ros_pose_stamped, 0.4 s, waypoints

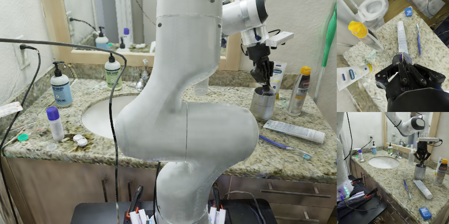R 481 -346 126, -30 -29 -91, -69 73 0, 8. Camera -402 46 577, 85 -3 -53, -3 -100 0
pose: {position: {x: 0.4808, y: -0.3456, z: 0.1261}, orientation: {x: 0.360, y: -0.908, z: 0.081, w: 0.199}}
gripper: {position: 0.0082}

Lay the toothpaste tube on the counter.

pose: {position: {x: 0.4791, y: -0.3441, z: 0.1262}, orientation: {x: 0.361, y: -0.907, z: 0.079, w: 0.204}}
gripper: {position: 0.0002}
